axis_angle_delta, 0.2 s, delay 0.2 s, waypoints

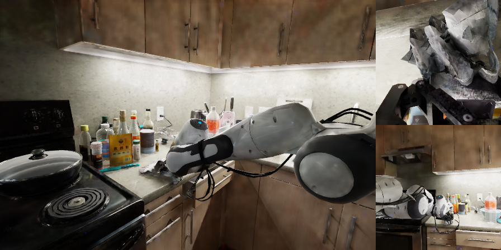R 941 -15 22, 64 -1 -77, 1 100 0, 79. Camera 262 419 396, 76 -63 -18, -63 -77 3

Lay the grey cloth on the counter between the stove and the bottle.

position: 0.0 -0.1 0.0; rotation: -0.33 -0.94 -0.06 0.2; gripper: 8.8
